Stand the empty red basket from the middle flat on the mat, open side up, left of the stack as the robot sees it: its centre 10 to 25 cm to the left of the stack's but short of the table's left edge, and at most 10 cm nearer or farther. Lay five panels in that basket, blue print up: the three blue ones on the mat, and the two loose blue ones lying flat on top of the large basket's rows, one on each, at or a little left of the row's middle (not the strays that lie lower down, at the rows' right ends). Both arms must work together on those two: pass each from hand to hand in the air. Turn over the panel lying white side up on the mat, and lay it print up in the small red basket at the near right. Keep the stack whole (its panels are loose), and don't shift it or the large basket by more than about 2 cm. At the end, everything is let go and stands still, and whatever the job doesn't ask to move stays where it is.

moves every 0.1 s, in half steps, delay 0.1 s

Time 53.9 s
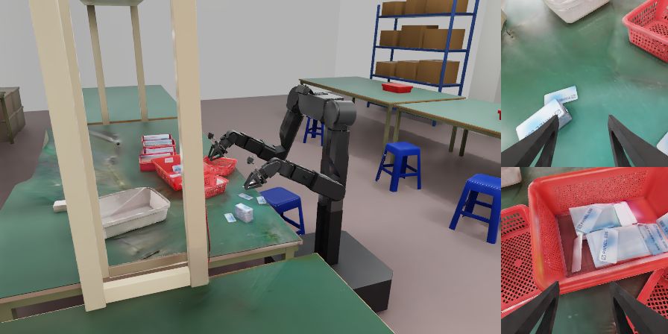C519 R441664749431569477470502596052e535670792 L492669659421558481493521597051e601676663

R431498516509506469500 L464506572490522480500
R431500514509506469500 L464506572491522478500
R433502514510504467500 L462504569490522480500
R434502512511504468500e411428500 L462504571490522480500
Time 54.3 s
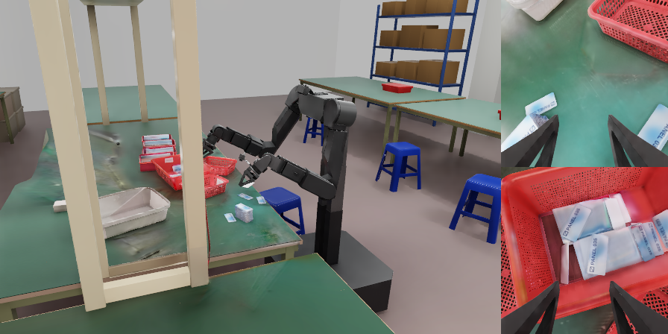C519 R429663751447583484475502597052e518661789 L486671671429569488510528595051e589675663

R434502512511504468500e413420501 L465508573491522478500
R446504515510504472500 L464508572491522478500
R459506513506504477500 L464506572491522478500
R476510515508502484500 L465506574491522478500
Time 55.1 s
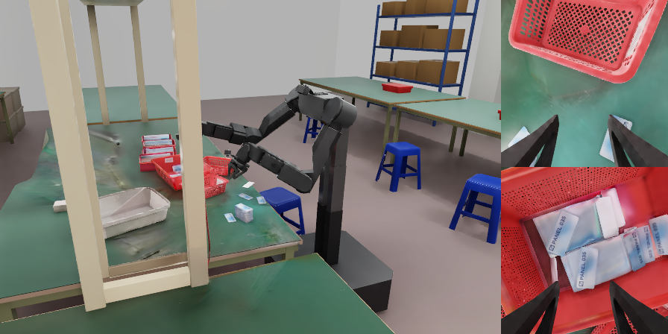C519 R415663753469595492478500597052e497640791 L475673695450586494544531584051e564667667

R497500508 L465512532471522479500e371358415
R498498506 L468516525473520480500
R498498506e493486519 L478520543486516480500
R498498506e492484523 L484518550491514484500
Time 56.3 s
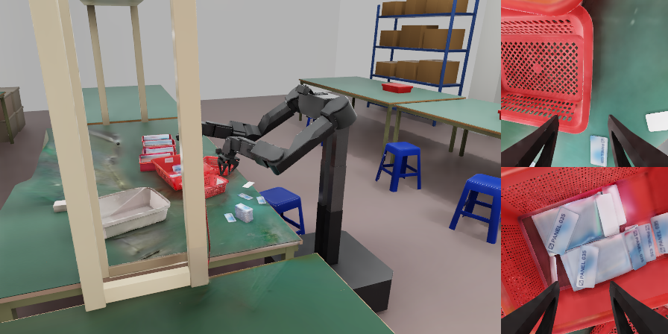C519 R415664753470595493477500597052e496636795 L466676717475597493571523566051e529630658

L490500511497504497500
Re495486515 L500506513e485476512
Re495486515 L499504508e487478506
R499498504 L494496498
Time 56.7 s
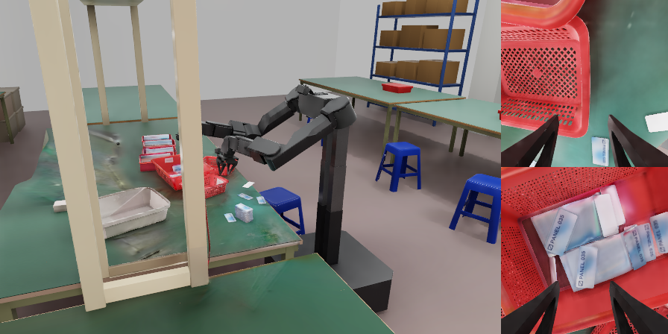C519 R415664754470595493478501598052e495635796 L465676718477597492573522564051e526625660

R499498496
R501500492
R501500492
R502502494
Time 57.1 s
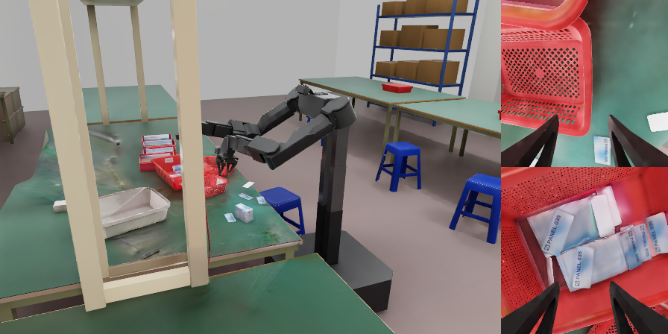C519 R414663754470595494479500598052e495635797 L465675718477597492573523564051e525623660

R501502496
hold
hold
hold
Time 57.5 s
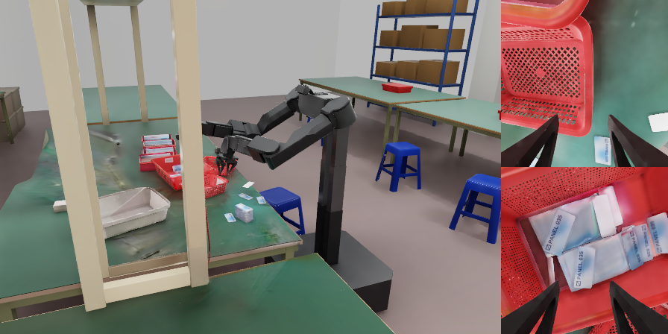C519 R414663754470595493478500598052e495634797 L464676718477597491573524564051e525623660

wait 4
L499514504
L499530508500502500500
L501538504
L501538498e491486507
L502536494e492482506
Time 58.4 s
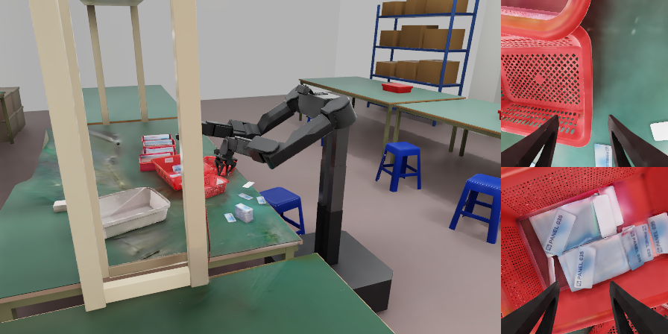C519 R415663754470595493478500598052e495634797 L463679720475597493573524564051e524623662

L500520489494502498500
L491506490
L495510496
L498516499e494486506
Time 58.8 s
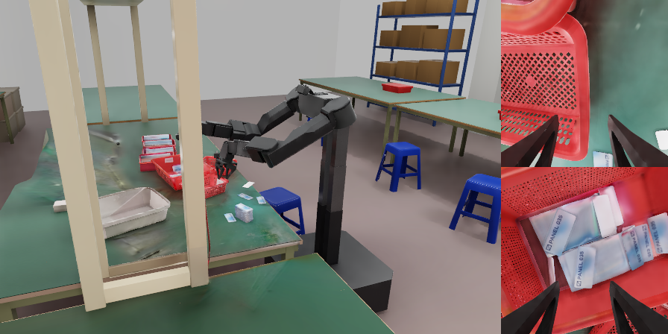C519 R415663754470595493478500598052e495634797 L463683719476597492574523563051e523621662

L500520500e493484508
L499516496
L498508495498498499460
L501506498501498498460
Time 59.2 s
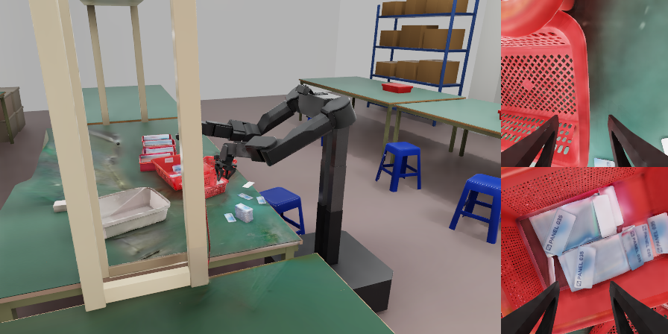C519 R415663754470595493478500598052e495634797 L462686719476597491574524563044e522619664

L502502501501500498468
L504502501501500498488
hold
L504502501
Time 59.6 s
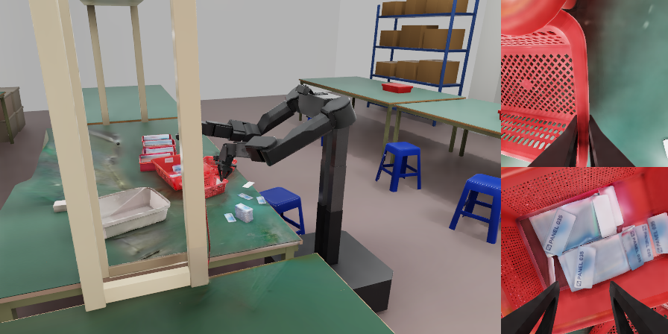C519 R415663754470595493478500598052e495634797 L462686718476597491574524563009e522619663

L504502501
L503502503
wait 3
R502512501 L514490479
R502526501499502496500 L526480458
R506540502499504491500 L534474442
R508548503499504491500 L531468432
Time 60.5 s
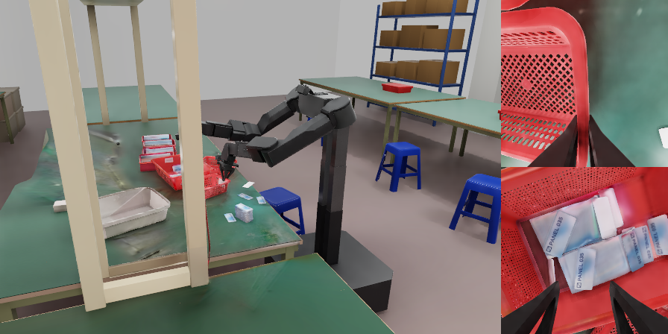C519 R414663753469595493478500598052e495634797 L465685717477597491575523562009e523619661

R509550503499504491500e500498506 L528456446e517462430
R511550500498502489500e498494506 L527446454e513450435
R509552510505502491500 L523442449495506507491
R505548515501506492500 L530452451
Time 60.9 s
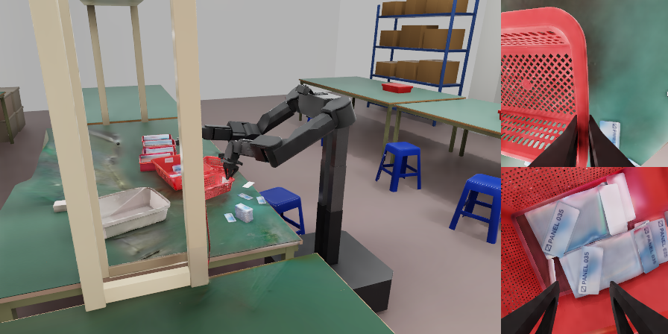C519 R415671752474596491480503598052e494634797 L471677705477597492574523564009e527614646

R506544508501504492500 L531460456
R508542503499504491500 L522460461e512446455
R509538503499502491500 L514460467e506438466
R509526499500500494500e497492503 L504470470494502506491
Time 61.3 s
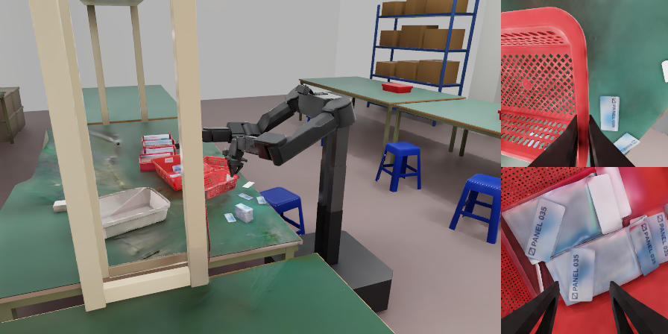C519 R414676755476597493483503599052e494634797 L477672699479598494574520564009e530609638

R508524494e495490502 L510484478
R507524505503500497500 L513490481e504466484
R501514509 L514488478e504456484
R501514509 L504482472494502504491
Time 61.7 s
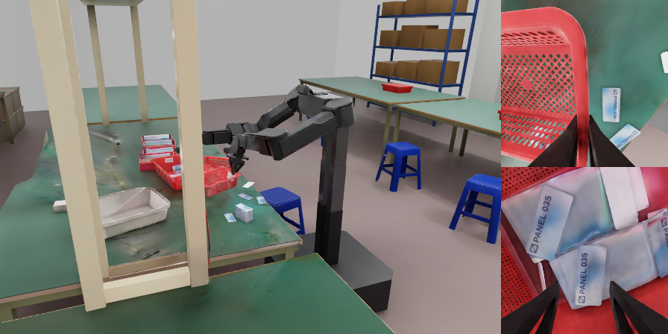C519 R416680753479597491482505598052e494633796 L479668697478597493574521564009e530602635

R501516509501502496500 L504482476
R504516508502502494500e495490502 L509490480
R502516505e495488502 L509488480e504462489
R497508509 L506486483e500454494
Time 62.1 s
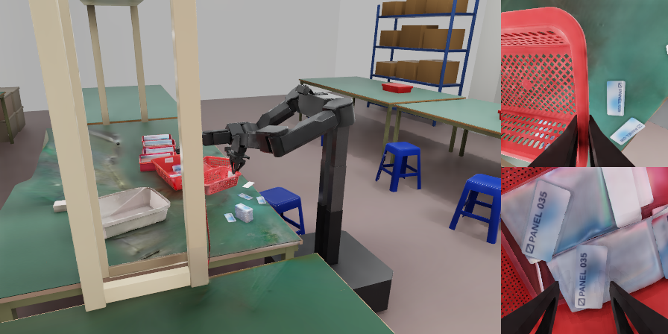C519 R416683753480598491483506598052e494633796 L480666694478597493574522563009e530597633

R498506512 L499484480494502504491
R500504511 L500494487
R501504509 L506502489
R501504509 L504502489
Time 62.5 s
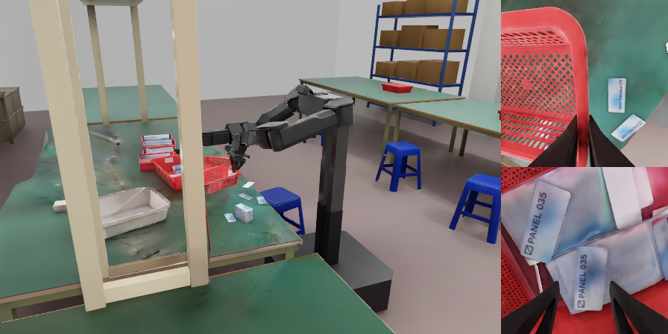C519 R416683753480598491483505598052e493632796 L480664693477597492574523563009e530592633

R501504509 L504502489
R501504509 L501500492
R501504504
R502504501
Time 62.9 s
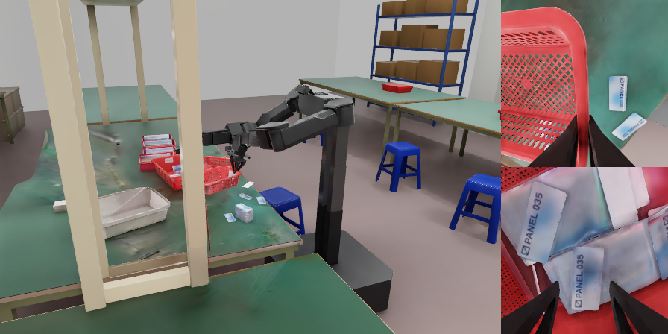C519 R416683754480598492483505598052e493632797 L480664692477597491574523563009e531592632

R502504501
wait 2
R500502500498502499500 L517500476
L533500455
L544500437
R501502498 L541498440
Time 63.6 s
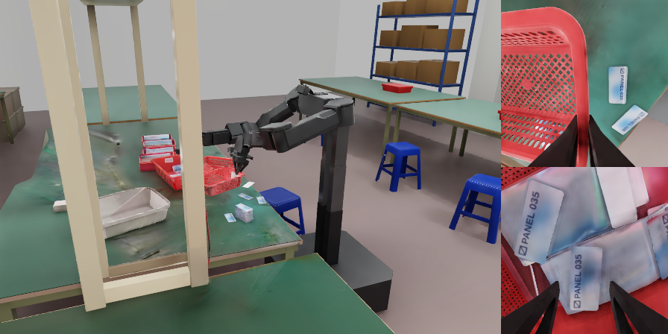C519 R416683754481598492484505599052e493632797 L484664688477597492574523563009e533592629

L542498449e539478457
R499502497e494488504 L544498450e540478459
Re494486504 L545498446
R497500509 L544500448
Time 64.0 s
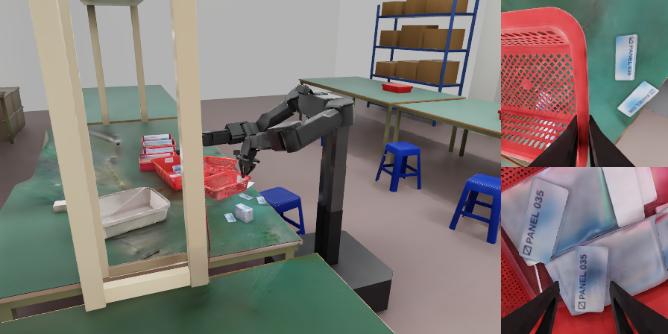C519 R417685753482598490484507598052e493632797 L493664675477597491574523563009e543588618

R492492510 L543502445
R493494508 L541498445
R494496504 L539498444
R497500503 L541498445
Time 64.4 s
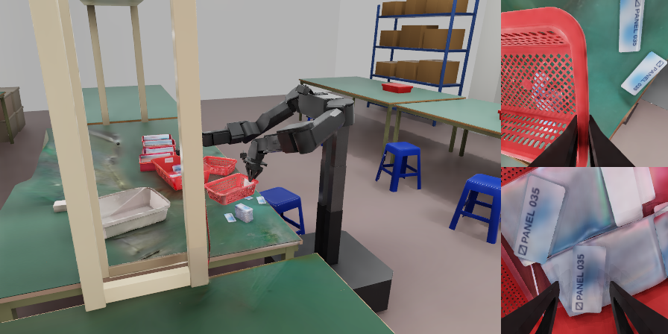C519 R416685753481598491484506599052e493631797 L501665664477597492574523563009e554587610

R497500503 L543500445
Re494486506 L541498445
Re494484506 L541498445
R498500506 L539498444
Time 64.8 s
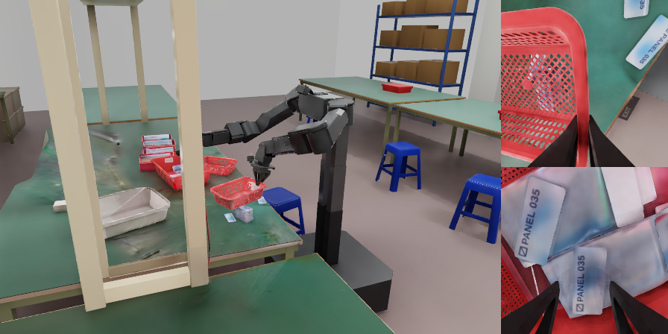C519 R416685753481598490484507599052e492630797 L510665653477597492574523563009e566585603

R499500504498500499500 L540500442
R500504500 L540500442e573502475
R500506500 L540498442e574504478
L539498446
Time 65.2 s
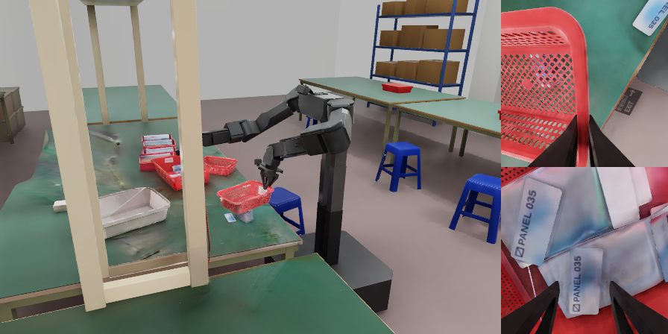C519 R416685754481598491484506599052e492629798 L518665642477597491575523562009e580583598

L540502448
R501500496 L540502447
R501502496e494486504 L540502442
Re494484504 L539502438
